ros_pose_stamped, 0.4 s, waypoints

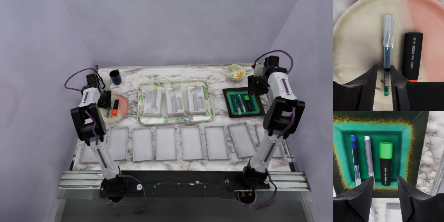R 446 -423 98, 40 1 -92, 2 -100 0, 39. L 461 413 29, 40 -4 -92, -7 -100 1, 22. Camera -151 58 962, 51 1 -86, -4 -100 -3
right_pose: {position: {x: 0.4462, y: -0.4233, z: 0.0984}, orientation: {x: -0.979, y: -0.009, z: -0.206, w: 0.004}}
right_gripper: {position: 0.0389}
left_pose: {position: {x: 0.4615, y: 0.4131, z: 0.0288}, orientation: {x: 0.979, y: -0.033, z: 0.202, w: 0.011}}
left_gripper: {position: 0.0216}

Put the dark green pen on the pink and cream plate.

right_pose: {position: {x: 0.4462, y: -0.4234, z: 0.0985}, orientation: {x: -0.978, y: -0.009, z: -0.206, w: 0.004}}
right_gripper: {position: 0.0393}
left_pose: {position: {x: 0.4637, y: 0.4151, z: 0.0288}, orientation: {x: 0.979, y: -0.033, z: 0.203, w: 0.009}}
left_gripper: {position: 0.0215}
